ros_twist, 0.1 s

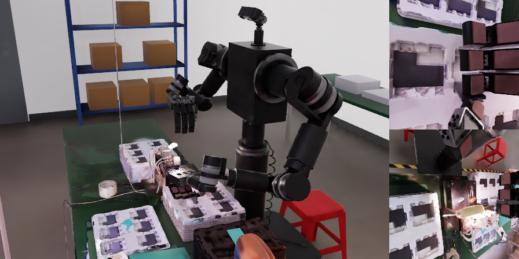R 265 -223 299, -67 64 -38, 74 61 -29, 94, tips -33 88 165, 18 186 207, 14 211 183, 14 232 154. L 391 184 108, -75 -45 -48, -65 57 50, 0, tips -15 -100 156, -26 -91 114, -29 -107 89, -27 -125 64. Camera 906 1610 985, -32 -88 -34, -94 34 0

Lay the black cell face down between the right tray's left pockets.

right_twist: {linear: {x: -0.003, y: 0.002, z: 0.001}, angular: {x: 0.00, y: 0.00, z: 0.00}}
right_gripper: {position: 0.094}
right_thumb: {thumb_x: 0.000, thumb_y: 0.000, thumb_z: 0.000}
right_index: {index_x: 0.000, index_y: 0.000, index_z: 0.000}
right_middle: {middle_x: 0.000, middle_y: 0.000, middle_z: 0.000}
right_ring: {ring_x: 0.000, ring_y: 0.000, ring_z: 0.000}
left_twist: {linear: {x: 0.006, y: -0.004, z: 0.046}, angular: {x: 0.02, y: 0.03, z: -0.01}}
left_gripper: {position: 0.000}
left_thumb: {thumb_x: 0.000, thumb_y: 0.000, thumb_z: 0.000}
left_index: {index_x: 0.000, index_y: 0.000, index_z: 0.000}
left_middle: {middle_x: 0.000, middle_y: 0.000, middle_z: 0.000}
left_ring: {ring_x: 0.000, ring_y: 0.000, ring_z: 0.000}
